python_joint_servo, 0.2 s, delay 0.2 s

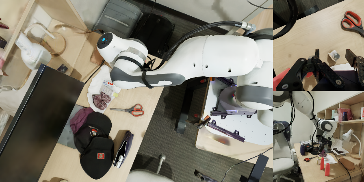R joints -3 31 3 -93 12 103 30, 582 52 137, -36 22 -91, 54 84 -1, 61. Camera 543 169 1006, 2 -8 -100, -97 -24 0
arm.servo_j([-0.047, 0.538, 0.051, -1.628, 0.204, 1.796, 0.517])
arm.gripper.move(0.061)

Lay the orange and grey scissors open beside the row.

arm.servo_j([0.126, 0.334, 0.158, -2.070, -0.022, 2.300, 0.299])
arm.gripper.move(0.062)
